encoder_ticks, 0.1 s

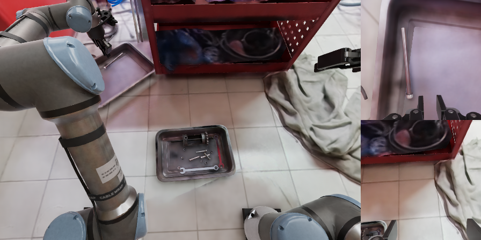R joints -73 -54 -112 -77 81 16, 376 -366 435, 48 -2 -88, -2 -100 1, 87. L joints -74 -132 -66 -73 90 55, 763 380 111, 0 0 -100, -63 -78 0, 20. Camera 75 2 768, 44 1 -90, 0 -100 -1
1221,1438,778,1169,2970,2227,87,1209,548,1299,1223,3073,2672,20

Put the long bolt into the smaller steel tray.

1221,1438,778,1169,2970,2227,87,1219,467,1387,1216,3073,2652,20
